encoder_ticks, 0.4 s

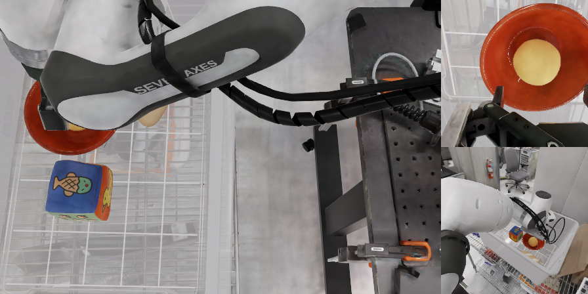R joints -6 60 0 -65 3 135 -12, 807 -76 107, 18 3 -98, -6 100 2, 88. Camera 563 209 796, 0 -29 -96, -100 -2 0
1982,2728,2046,1308,2086,3590,1916,88

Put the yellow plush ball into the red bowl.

1983,2573,2045,1175,2084,3546,1919,88
